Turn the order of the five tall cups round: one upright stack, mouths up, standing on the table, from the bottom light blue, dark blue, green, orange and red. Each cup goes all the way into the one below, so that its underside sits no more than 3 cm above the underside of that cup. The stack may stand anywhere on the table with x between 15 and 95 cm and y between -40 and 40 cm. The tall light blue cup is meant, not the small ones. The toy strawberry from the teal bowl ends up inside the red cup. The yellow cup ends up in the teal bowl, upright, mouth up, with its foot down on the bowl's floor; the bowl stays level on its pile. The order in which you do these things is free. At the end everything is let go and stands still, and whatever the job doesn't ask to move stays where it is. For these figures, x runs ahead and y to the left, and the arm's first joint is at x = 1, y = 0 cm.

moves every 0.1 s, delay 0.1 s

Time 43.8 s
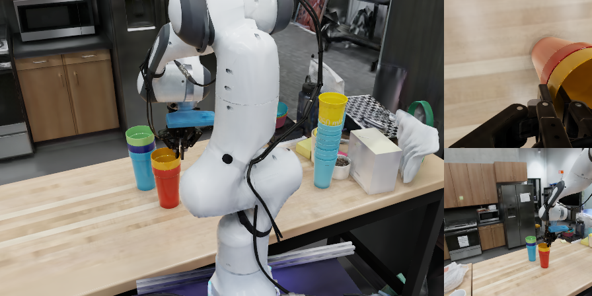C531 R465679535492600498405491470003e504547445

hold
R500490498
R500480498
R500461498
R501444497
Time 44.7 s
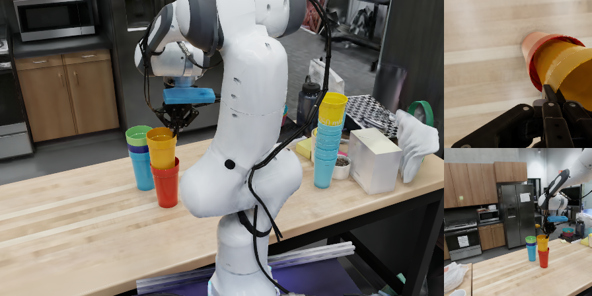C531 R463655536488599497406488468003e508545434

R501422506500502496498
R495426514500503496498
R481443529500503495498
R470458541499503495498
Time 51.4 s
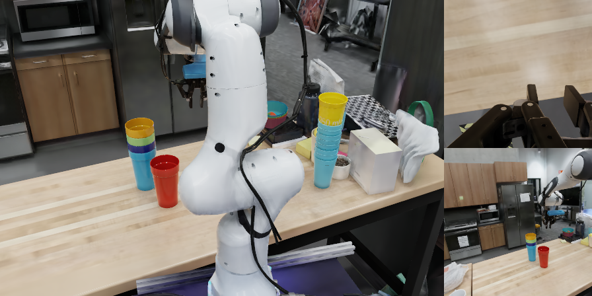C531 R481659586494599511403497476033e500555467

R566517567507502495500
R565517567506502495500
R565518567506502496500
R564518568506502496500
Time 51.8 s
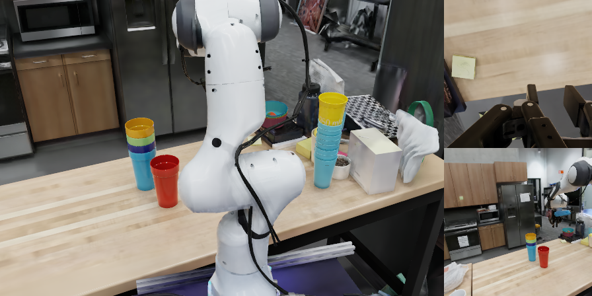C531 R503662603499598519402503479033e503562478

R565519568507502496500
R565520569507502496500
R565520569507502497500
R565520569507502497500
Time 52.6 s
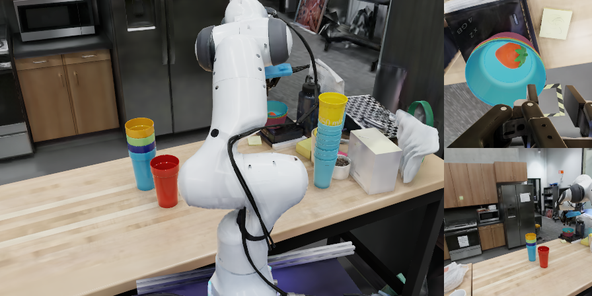C531 R538669632505595531401510486033e512582497

R524514536
R511511524
R502508516
R498506510
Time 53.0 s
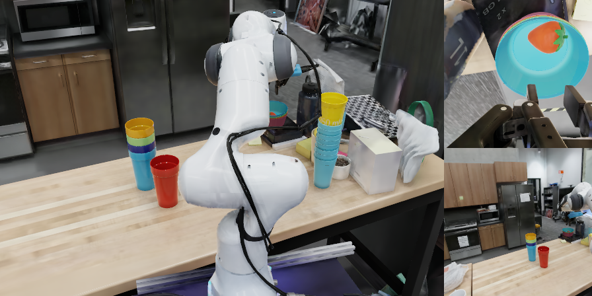C531 R545671639507594533402512486033e515591502

R498506507
R499506505
R500505506
R501500507
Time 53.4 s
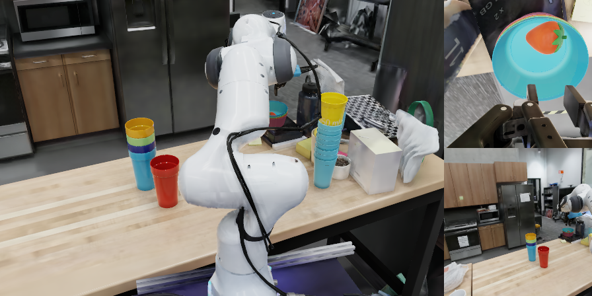C531 R544673639506595531402511486033e516594503

R500495507
R500493505
R499493502
R499496500
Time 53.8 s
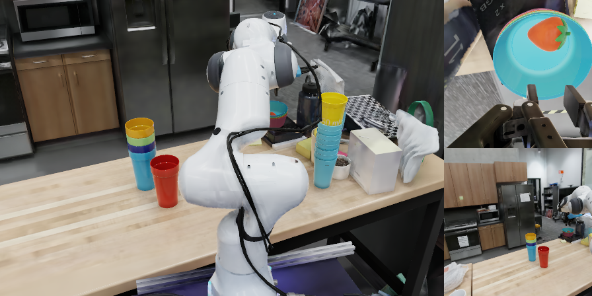C531 R544673641505595532402511485033e516596504

hold
R499501498
R500501498
R500501498
R500501498
R500501498
R500501498
R500501498
R500501498
R500501498
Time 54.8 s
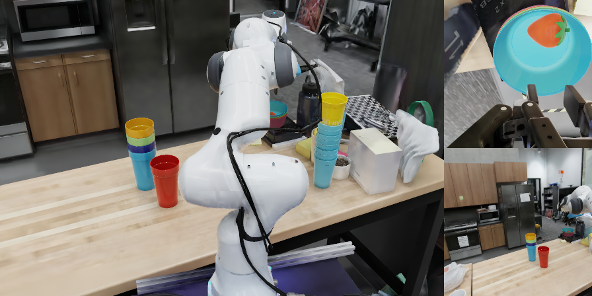C531 R544672641505595532402511485033e516597504

hold
hold
hold
R500498499
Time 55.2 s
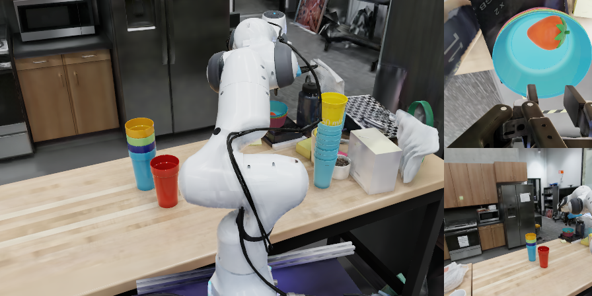C531 R544673641505595532402510485033e517597504

R500498500
R502509496500504505528
R504521493499507509528
R506531492499509512525
R507538493499511513516
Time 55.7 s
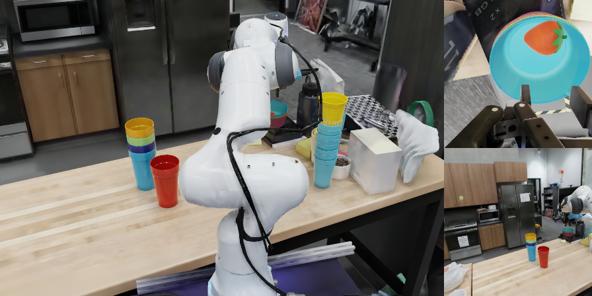C531 R545678638500595530401503489056e518597504

R505539500500509510508
R503540507501506506500
R500535513502505503500
R499529517503504501500
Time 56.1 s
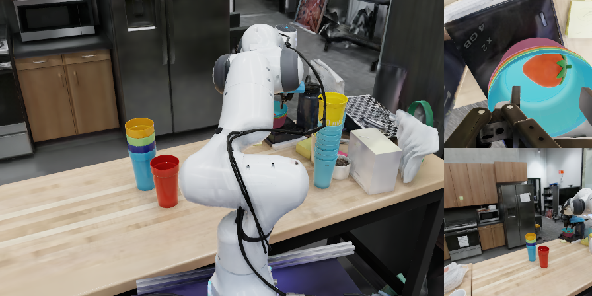C531 R546688636495596527400497493060e520600505

R499522519503503501500
R501517519504503501500
R502512516504503500500
R503510511504504500500
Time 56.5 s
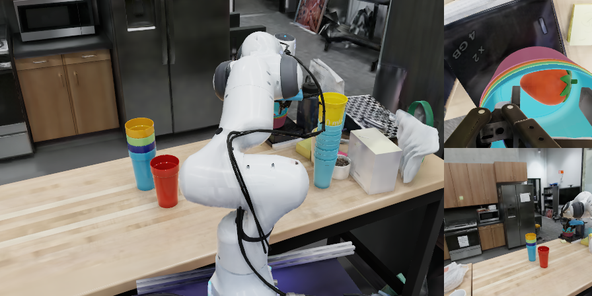C531 R545693637495596528400497493060e520604506

R503508507503504501500
R503506503503503501500
R502505502502503501500
R502504502502503501500
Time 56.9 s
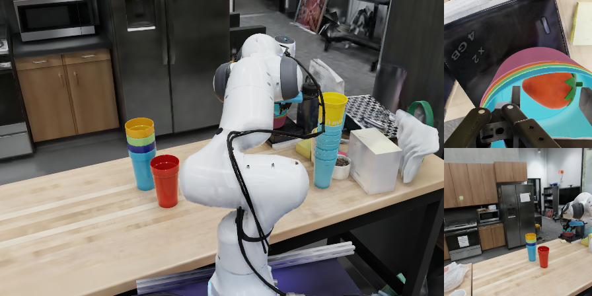C531 R545695638495596529400497494060e520605506

R501502503502503501500
R501501503502503501500
R501501503502503501500
R501500503502502501500
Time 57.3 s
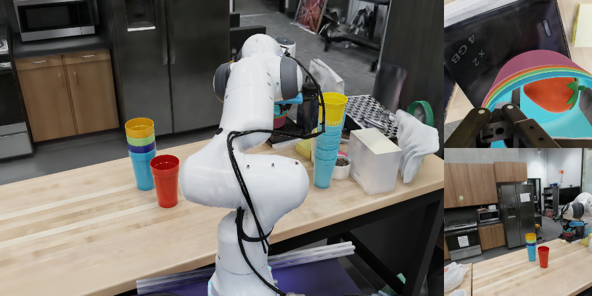C531 R545695638495596529400497494060e520605506

R501500502
hold
hold
hold
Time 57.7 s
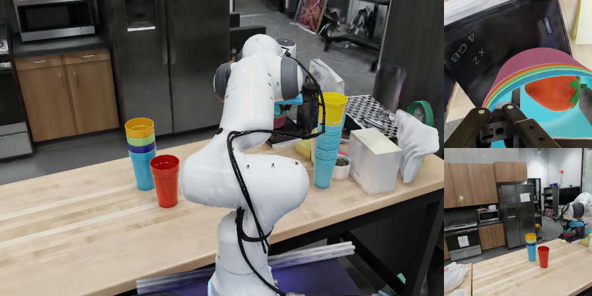C531 R546695638495595530400496495060e521605506

hold
hold
R500500500500500500478
R500500500500500500478
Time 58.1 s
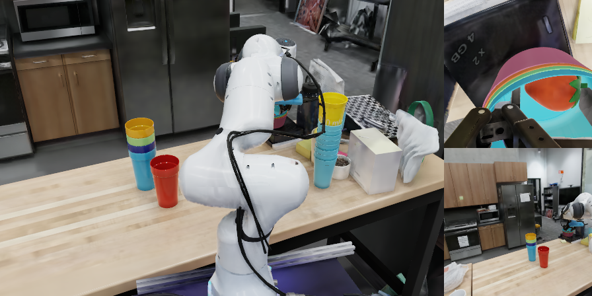C531 R546695638495595531400496496053e521605506

R500499500500500500481
R500499500500500500491
R500500500500500500495
R500500500500500500495
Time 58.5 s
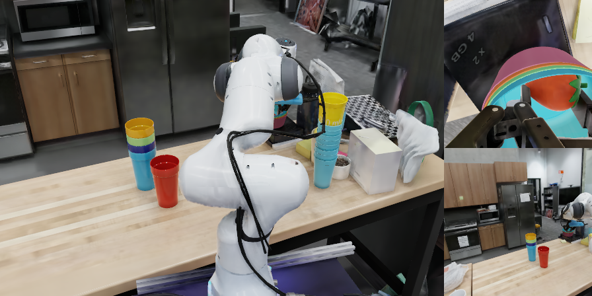C531 R546695638495595531400496496044e521605506

R500500500500500500495
hold
R500490500500500500460
R500480500
R497462496
R494447491
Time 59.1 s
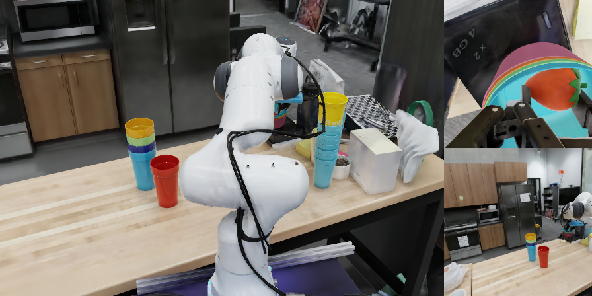C531 R546691639495595532400496496044e520602505

R477450469496498499490
R459458449493496499490
R445474430490495498490
R440486419489494496490
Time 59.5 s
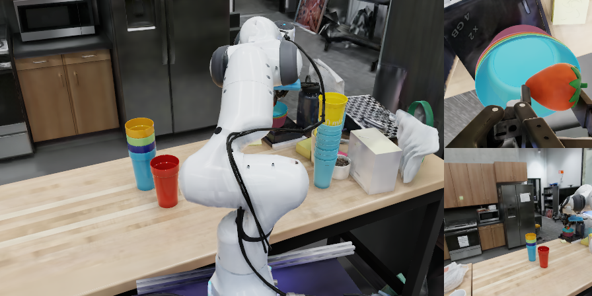C531 R537678633492595531400494494044e516589500

R443493414490495495490
R447495413492495494490
R451495413493496494490
R453493415493496494490
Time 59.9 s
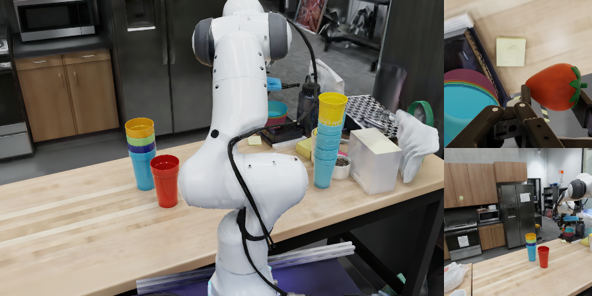C531 R517677612492597522401495488044e508571488

R454491417494496495490
R454490421494496495490
R454489423495496495490
R454489426495496495490
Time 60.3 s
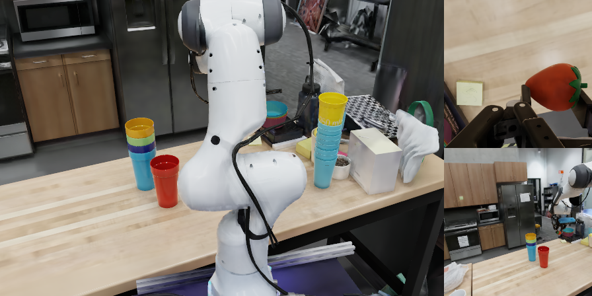C531 R500676589494599514402496483044e503559474

R454489428496496495490
R454489430496496496490
R453489431496495496490
R453488433496495496490
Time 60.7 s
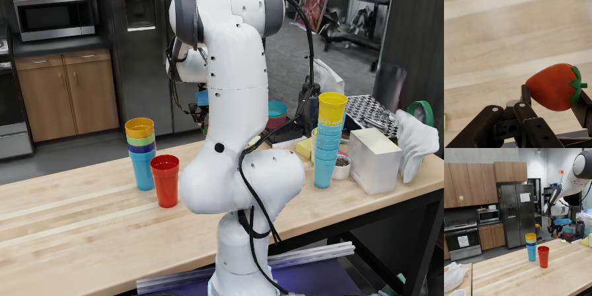C531 R483675567496600508403498478044e502552460

R452488433496496496490
R452487433496496496490
R454487435495496496490
R457487439495496496490
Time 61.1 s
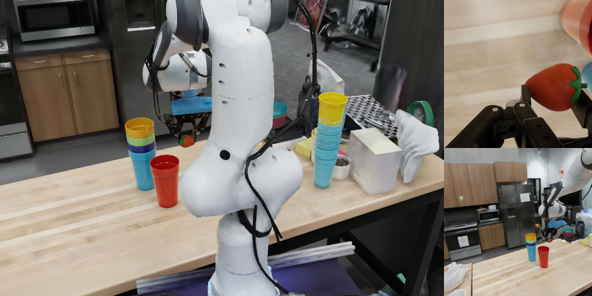C531 R466674547497600504404498472044e502548449

R466487450496498496490
R473488460498499497490
R487489478499500497490
R497491491
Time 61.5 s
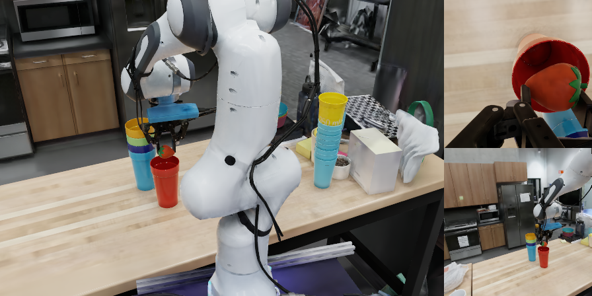C531 R454672531498600500405498469044e503546442

R504492500
R506492505
R506493506
R505492506
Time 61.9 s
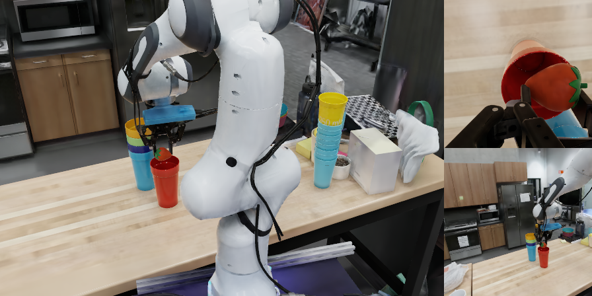C531 R454672530498600500405498470044e504546440

R504492507
R503493507
R501496506
R499499504
